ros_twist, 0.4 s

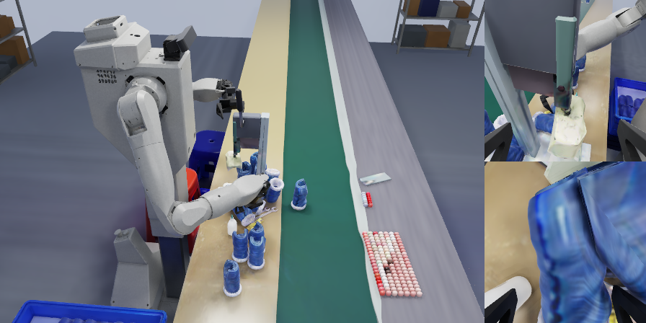R 367 -34 78, -39 18 -90, 74 65 -18, 80. L 283 245 412, 25 -93 -26, -96 -27 3, 89. Camera 513 -1538 1381, -8 82 -56, 99 10 0

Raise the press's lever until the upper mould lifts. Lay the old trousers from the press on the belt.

right_twist: {linear: {x: -0.017, y: 0.015, z: -0.057}, angular: {x: 0.00, y: -0.02, z: -0.02}}
right_gripper: {position: 0.081}
left_twist: {linear: {x: -0.006, y: 0.106, z: -0.225}, angular: {x: 0.27, y: 0.07, z: 0.35}}
left_gripper: {position: 0.090}
